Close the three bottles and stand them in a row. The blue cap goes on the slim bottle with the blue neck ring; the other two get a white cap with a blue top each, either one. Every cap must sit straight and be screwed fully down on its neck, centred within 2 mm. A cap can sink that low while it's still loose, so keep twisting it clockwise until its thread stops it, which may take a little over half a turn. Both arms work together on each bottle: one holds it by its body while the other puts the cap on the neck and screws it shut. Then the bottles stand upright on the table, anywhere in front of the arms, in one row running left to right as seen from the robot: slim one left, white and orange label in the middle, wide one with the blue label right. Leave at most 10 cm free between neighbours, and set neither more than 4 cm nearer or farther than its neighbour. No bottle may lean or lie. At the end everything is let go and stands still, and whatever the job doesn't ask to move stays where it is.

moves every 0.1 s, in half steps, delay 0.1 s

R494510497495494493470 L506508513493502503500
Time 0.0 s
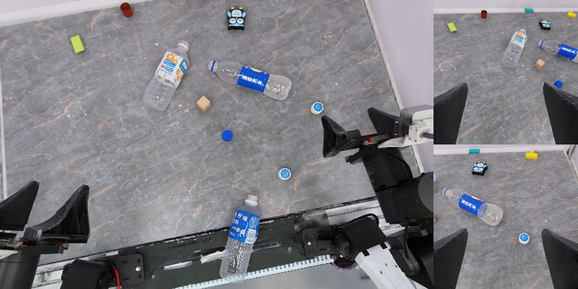C579 R567626285481515597598502519085 L442612252510515598598483493085

R489518492490490488470 L511516527487504506500
R475544481476474469478 L526536564467510512500
R463564470464462454500 L538552597453514519500
R451580460453446440500 L549560624442520525500
R446582451448436433500 L557566635440524527500
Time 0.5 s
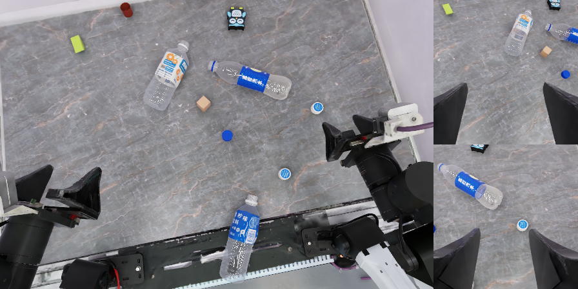C579 R565634284475531592596492528056 L444620263511535593599487493085

R452584444444430430500 L557564635442528527500
R457588441442428430500 L558560633446530524500
R461588437442426432500 L556564629449532523500
R466586436444424432500 L557562623451532521500
R469580437443424436500 L556570619451532521500
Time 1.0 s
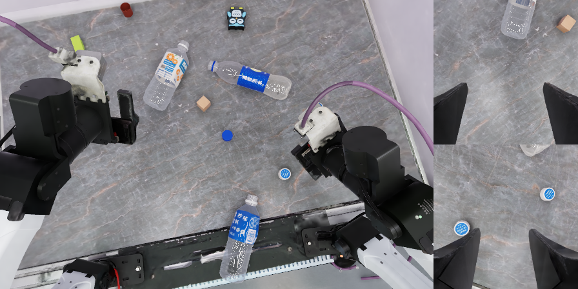C579 R555653276467575558568476569056 L454640292513574566599498483085

R473576438445424438500 L555578613451532521500
R477566442448428443500 L548582597453532519500
R478562445450430445500 L543582584458530518500
R483560452456440453500 L534582554464528515500
R488560459463450460500 L526582532469524512500
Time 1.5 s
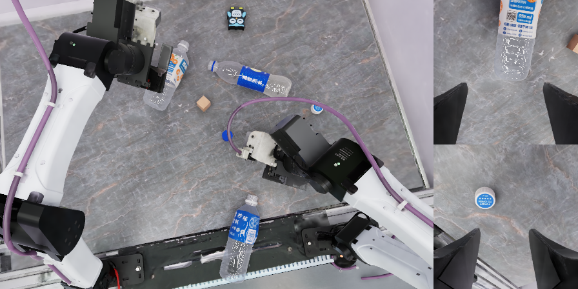C579 R549672266487598514524490597056 L464659319511591540595503468085

R495546473476466475500 L516564499476518508500
R497532485486478487500 L510540490487514504500
R497512493495488495500 L507510485494510501500
R499504494496492499500 L508494489498508500500
R502502492496494497500 L509486494502506498500
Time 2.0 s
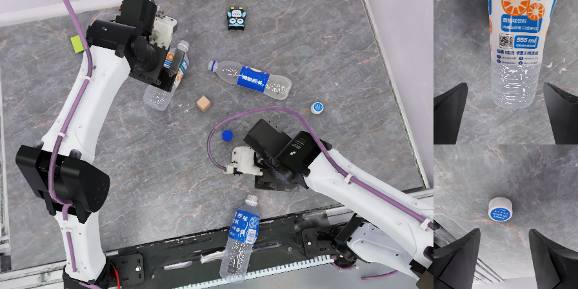C579 R548680263499600500507500600056 L465672321508596527592503461085

R502502490496494497500 L509484496
R504502489494494497500 L509484496
R504500489494494497500 L511482496
R504500489494496497500 L509482496
R504500489494498497500 L507484497
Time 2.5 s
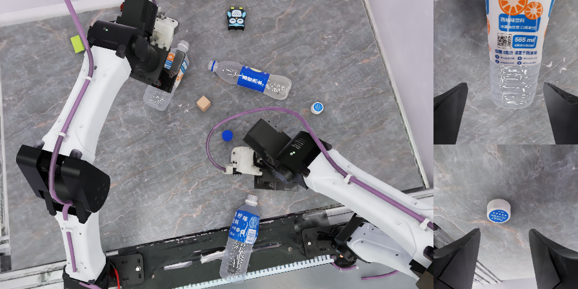C579 R547680263498600501505499600056 L466673321509596527591503460085

R504500491 L504484499
R503500493 L500484500
R503500494 L498484500
L498486500
L498492500
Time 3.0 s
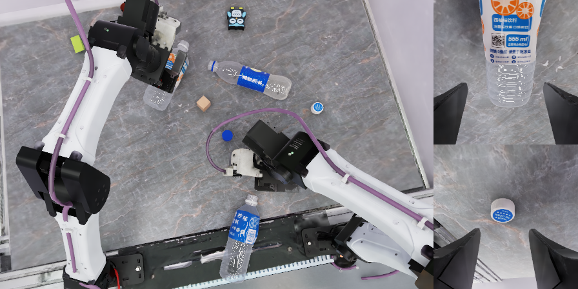C579 R548681262500600499504501600056 L467671321510596527591503458085

hold
L498506500
L498508500
L498508500
L498506500
L498506500
L498506500
L500506500
L500506500
L500506498
R498506502 L502520502496500501500
R498514500 L506536503491500502500
R498524500 L509558508487500504500
R496534499 L512578511483500505500
R496540499 L515590509481500504500
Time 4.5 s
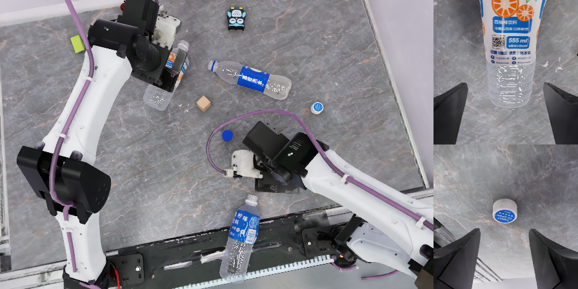C579 R548682261500600498504502600056 L467673322510596527591502458085

R491540502 L515588505481500504500
R491532504 L514566501485498503500
R491526506 L514544503489498502500
R493516505 L510524500494498501500
R495510503 L508512500
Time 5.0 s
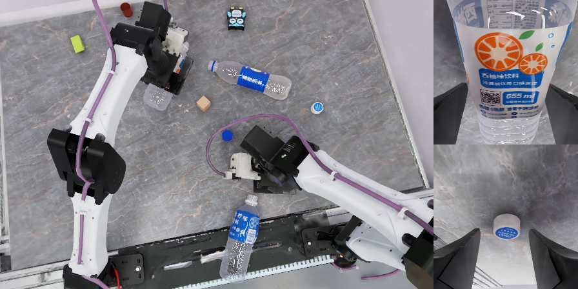C579 R548687261501600497503503600056 L468686323507598518591501458085

R495508503 L507510495
R498506502 L507510495
R498506500 L507510495
R498506500 L507510495
R500506500 L507510497
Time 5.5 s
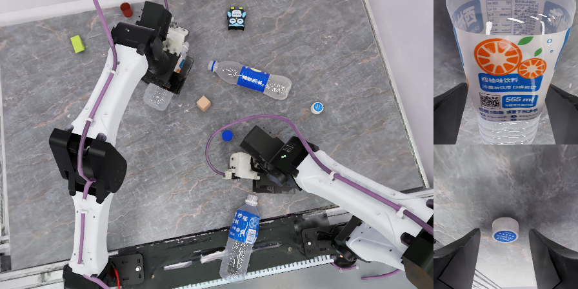C579 R547688261500600498503502600056 L469686323507598518591501458085

L504510499
L500508498
L498504498
hold
hold
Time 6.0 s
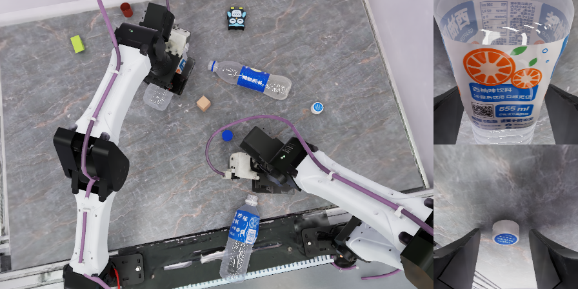C579 R547689261500600498504502600056 L470688323507598517591500459085

R502500500500500500460 L498498500500500500460
R500500500500500500460 L498500500500500500460
R500500500500500500460 L498498500500500500460
R500498500500500500471 L498498500500500500460
R500498500500500500471 L498498500500500500460
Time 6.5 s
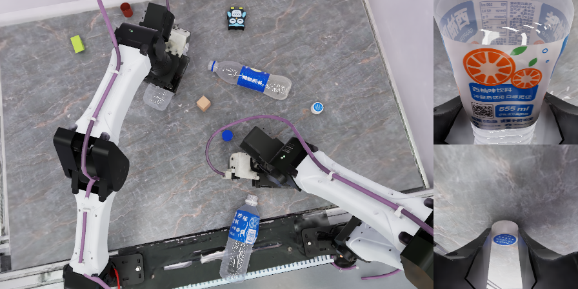C579 R547689261500600498504502600029 L470688323507598517591500459053

R500498500500500500471 L498498500500500500460
R500490502 L496488497502500500490
R500482502 L495478493504500499490
R488442510505492505490 L493442474511506496490
R479404516508484510490 L492404458516510493490
R448358535520462522490 L505390454529526487490
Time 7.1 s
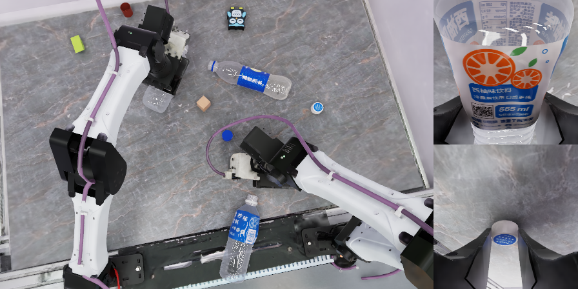C579 R547687261501600498504502600029 L469687319507599515591500458053

R426332547528442534490 L523380476547538479490
R418326545533424541490 L535394486558550473490
R419330541533416541490 L547410491563556471490
R417336539535412539490 L553424492565560470490
R411334540537412540490 L555428490565562470490
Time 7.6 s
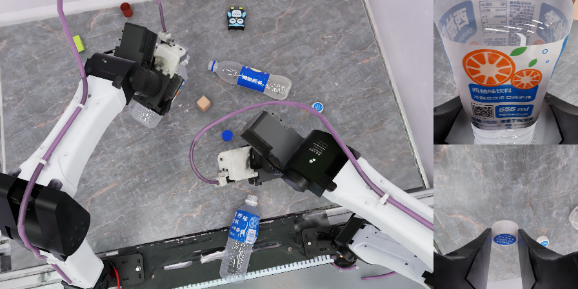C579 R534659270478597512475483595029 L469673306521594527581499442053

R408330543541406543490 L555424488569564469490
R410326544542402545490 L557416489574564467490
R419334549546392548490 L560412483576564466490
R426344555548384546490 L561410479578566464490
R435396542542400537490 L562410475578564464490
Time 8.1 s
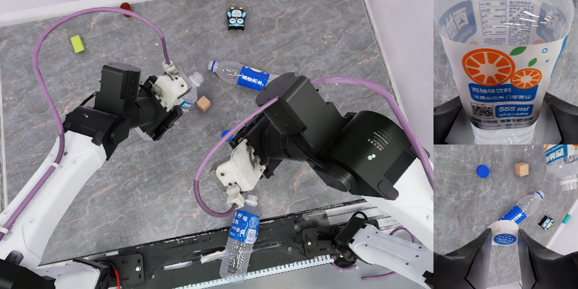C579 R519629279446583514441451564029 L475666295547579541559507419053

R437434522535418529490 L561412471580564465490
R447470498524444521490 L552420484569552471490
R457478492517464518490 L544426494560542475490
R468476496511478514490 L533438508544528482490
R476480497510486512490 L524452511533520488490
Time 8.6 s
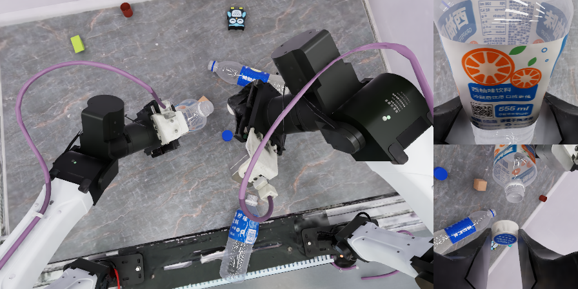C579 R511622285434575503430437533029 L482659288570556544537525410053

R482484499506488509490 L516460511524512492490
R484484499506490509490 L510466510520510494490
R484486497504492509490 L508468510518508493490
R486486497505492507490 L508470510518506493490
R488488500505494507490 L506472509515504495490
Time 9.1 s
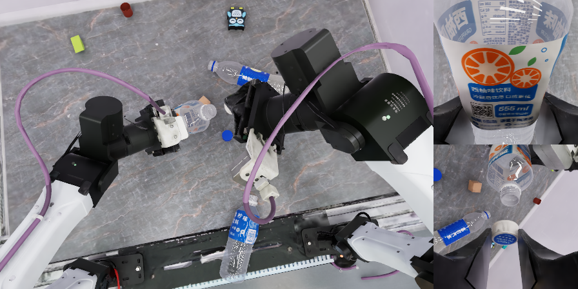C579 R510621284432574502430435530029 L484657288574551543532529410053

R490490498503496505490 L503480507511502496490
R494492499 L499490504506500499490
R496496499
L496506499
L496506499
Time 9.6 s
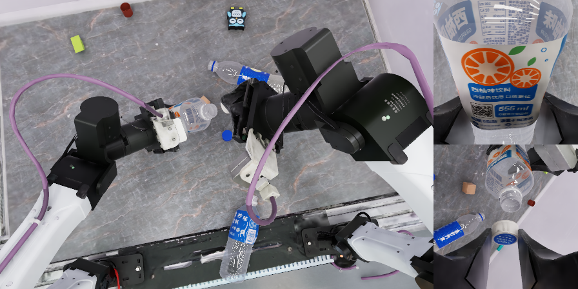C579 R509620284431572502431433527029 L485653289576546545531535412053

L496506499
L498504500
L498504500
L498504500
L498504500
L498504500
L498504500
R494500497 L498504500
R487502495 L498504500
R474508495502500498490
R470514498
R470526506501506496490
R473536513499508496490
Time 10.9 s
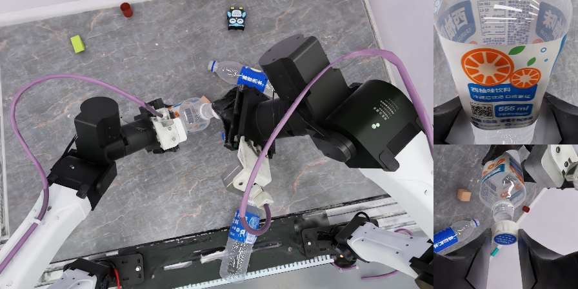C579 R504619282430571500431432523029 L484653289575547546532535412053

R480540517499510496490
R485540515499510496490
R491532515499508496490
R492528511499506496490 L504494503
R494526509487518495490 L507490503505504497490
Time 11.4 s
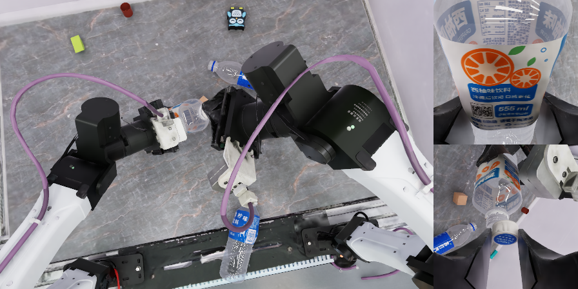C579 R500622283429571502431431524029 L483655289574549546532533412053

R497526507473528495490 L507490503505504497490
R495526507444556497490 L507490503505504497490
R493518507423578499490 L508490502503504496490
R489514504404596502490 L512490500503504496490
R486510499393606506490 L512490500503504496490
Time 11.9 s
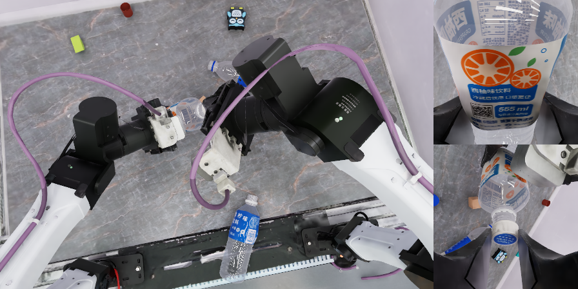C579 R499625285431572503440440553029 L482655289574549547533534412053

R494504501389612505490 L508494500
R494506501387614506490 L508494500
R496506501401598505490 L508494500
R496508499415584506490 L508494500
R496508497429568507490 L508494500
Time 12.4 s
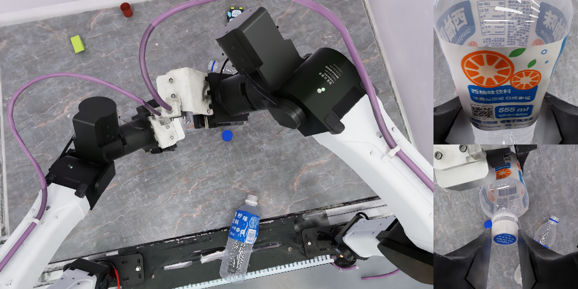C579 R499625287431572504490485598029 L483654289574549547533534412053

R496508497438558506490 L506494499
R496510499442550505490 L506494501
R494510501446546504490 L502494502
R496508501448546504490 L502494502
R496508501450544505490 L502494502
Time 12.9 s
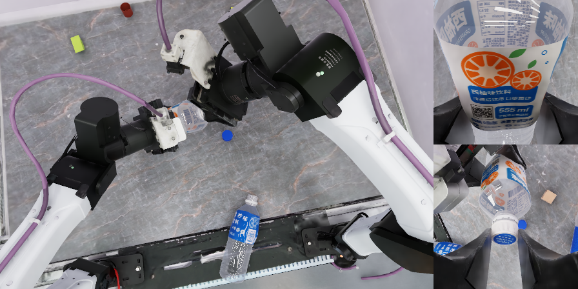C579 R499626287431572505523516596029 L483654289574548546532534412053

R496506501448546504490 L502496502
R498506502448546504490 L499496504
R499506504436560506490 L499496506
R504504503424572505490 L499496506
R506506503407590506490 L497498506
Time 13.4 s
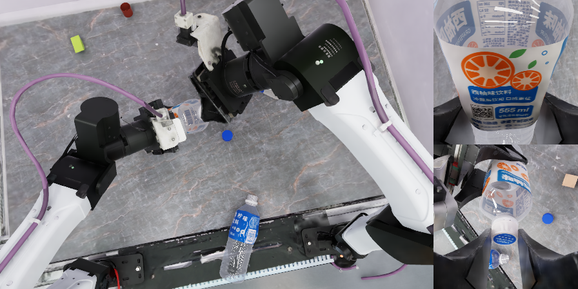C579 R499626287430572505547541578029 L484654289576548545532534411053

R506510501393602508490 L495500505
R504514499384610508490 L493504503
R504514499380614507490 L493504503
R505508497384616508490 L495498505
R505500497389614507490 L495492505
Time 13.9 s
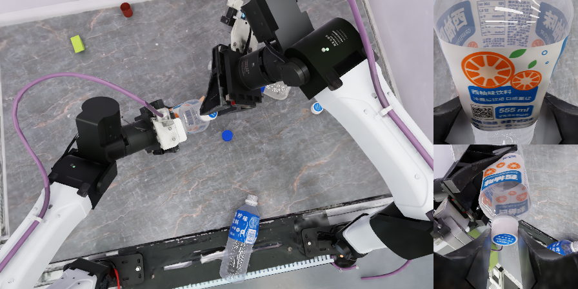C579 R501629288431572504572569506029 L484655289576548544531533411053

R503496494407596506490 L497490506
R501494496424578505490 L497490507
R500492498442558505490 L496488509506498501490
R500492500458540504490 L496488511508498502490
R500492500473526503490 L496490509508498502490
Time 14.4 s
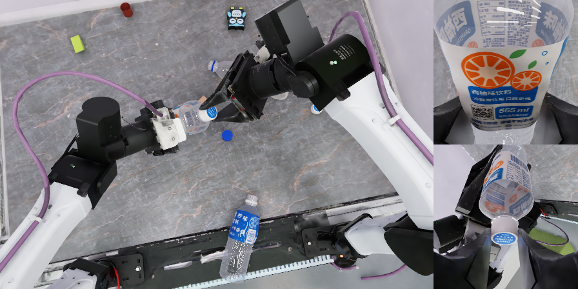C579 R502629287431573505561561449029 L484655288576549543531531410053

R502494500479520502490 L497492507506498501490
R502496498481518502490 L497494506506498501490
R502496498481516502490 L497494506
R502496498483514503490 L497494506
R502496498485512501490 L499494506
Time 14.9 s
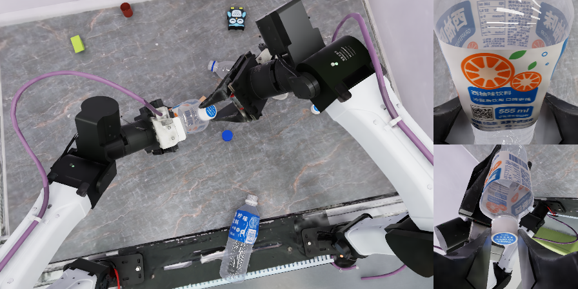C579 R502629287431572505558559444029 L484655288576548544532532411053

R501496496487510502490 L499494506
R501496496489508502490 L499494504
R501496496491506502490 L500496502
R501498496494504501490 L500496502
R499500496
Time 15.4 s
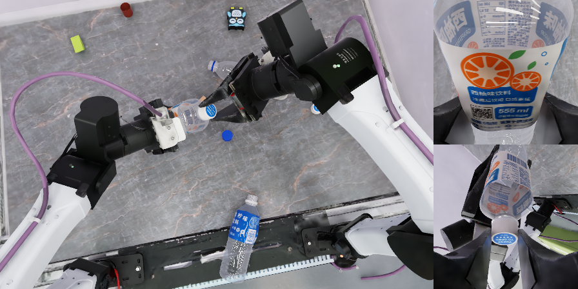C579 R502629287431572506554557438029 L484654289576548545532533411053

R499502496
R501502496
R501504496
R501504496 L501504496
R501504496 L501506496
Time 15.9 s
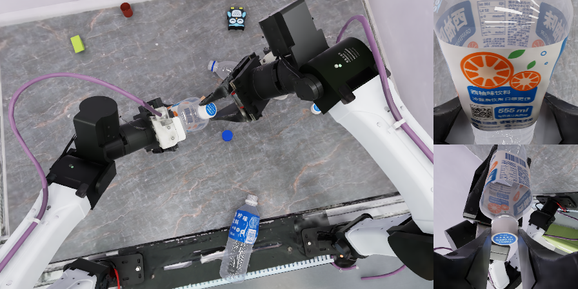C579 R502628287431572506553556436029 L484653289575547546532535412053

R501504496 L501504496
R501504496502496498517 L501506496
R501504496502496498517 L499506496
R501504496502496498517 L498506498
R501504504509496498500 L498518487489502502490
R505506507511496496500 L497524483485502501490
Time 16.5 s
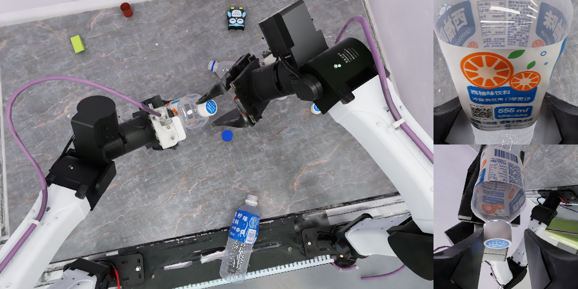C579 R501628285429571502552554433045 L484651291575544549533539414053

R504506509511496496500 L497524483485502501490
R502506509511496496500 L497524483485502501490
R513496507509498496500 L495528485487502502490
R523484509507500495500 L491528486487502502490
R541464508507500497500 L487532491490500500490
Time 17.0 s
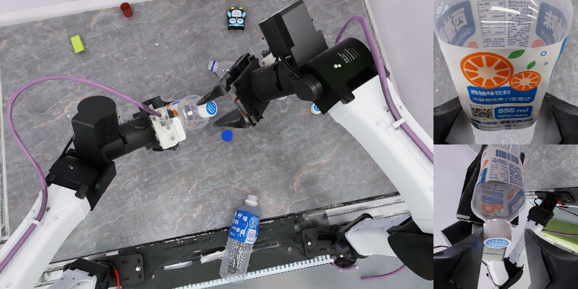C579 R502628285430571502554555436046 L484651290576545547532538413053

R558444507507498497500 L480536496492500500490
R567468523525480489500 L479542533492494490490
R567500531539458479500 L481548566490490480490
R559554544554430466500 L489554598490488467490
R556598558562412455500 L502548616490490457490
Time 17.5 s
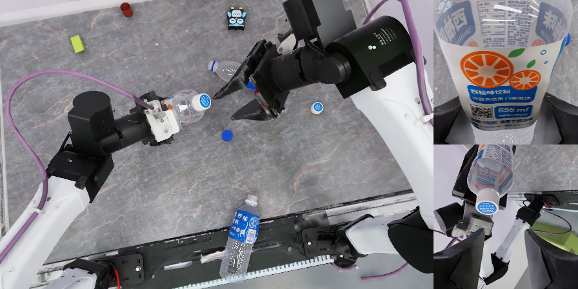C579 R510623288433575503563558449046 L482655295576543548536534413053

R562616569567400448500 L509518630499490451490
R569612577570394446500 L512492639506490446490
R571598585572388447500 L508484634511492445490
R570590591570386446500 L506488627509494445490
R569586595564384445500 L501494620509494445490
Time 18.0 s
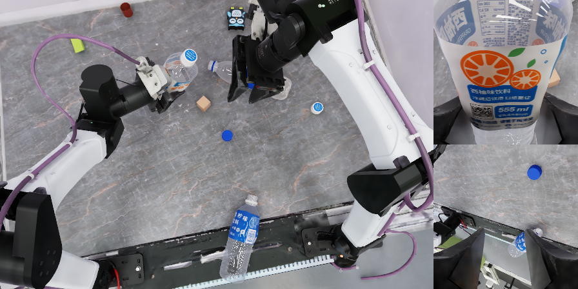C579 R519644300457590499589543514046 L482664320580525554551519416053

R564584598558384442500 L498498614508494447490
R555572596550388442500 L495498599508494451490
R549562595545394446500 L493496588507494454490
R542550590538406450500 L491500569506494458490
R537544583533418456500 L489508559505494462490
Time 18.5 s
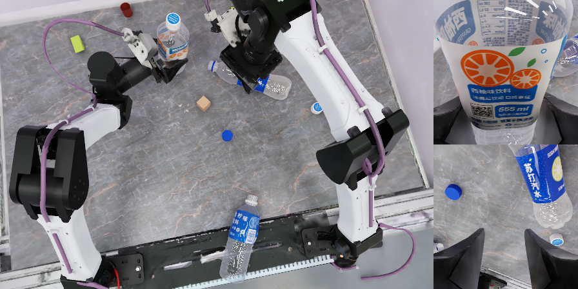C579 R527660315484599505565507576046 L482666341581499559559507419053

R524538574529438467500 L488528538503494472490
R512540563523456476500 L487544526500494480490
R505534546517474485500 L487544514499494485490
R502532531512486490500 L486536509500494490490
R500524522509494496500 L484522509499494494490
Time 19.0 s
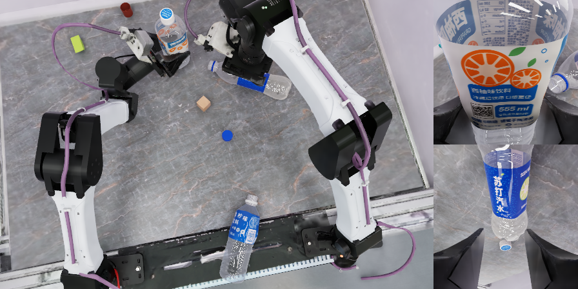C579 R531667323497599513536489593046 L483671347580487558559500419053

R499514518509498498500 L484514509499492496490
R497504518508500500500 L484512509499492496490
R497500516508502500500 L484516509498492498490
R497498514508502500500 L484516509498492498490
R497498514508502500500 L484518509496492497490
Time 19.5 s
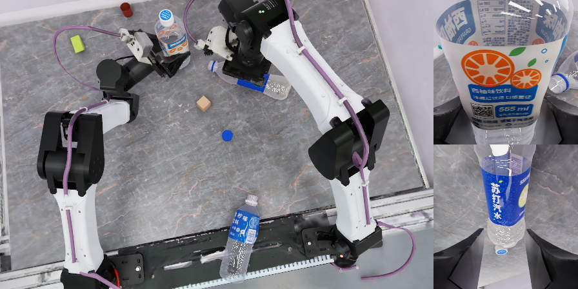C579 R532669324498599513534488593046 L483671347580486558558501419053

R498498512506502499500 L484518509496492497490
R498498508 L489518506496494497490
R497498504 L493510503
L498506502
L500506500
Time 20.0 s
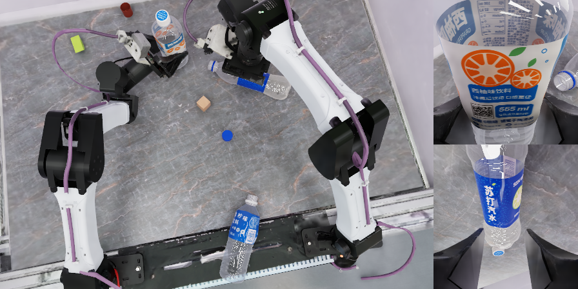C579 R532669326498599516534486593046 L481672348578485560561499421053

L500506500
L500506500
L500506500
L500506500
L500506498
L500506498
L500504498
L500504498
L500506498
